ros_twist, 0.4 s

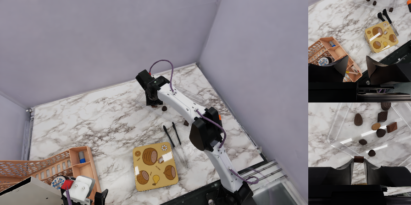R 519 -148 71, 42 -15 -90, -29 -96 2, 32. L 194 172 208, 68 -45 -57, -55 -83 0, 64. Camera 125 -10 756, 50 -17 -85, -34 -94 -1

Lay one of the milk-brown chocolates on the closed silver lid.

right_twist: {linear: {x: -0.109, y: 0.061, z: 0.039}, angular: {x: 0.01, y: 0.00, z: 0.26}}
right_gripper: {position: 0.000}
left_twist: {linear: {x: 0.000, y: 0.000, z: 0.000}, angular: {x: 0.00, y: 0.00, z: 0.00}}
left_gripper: {position: 0.065}
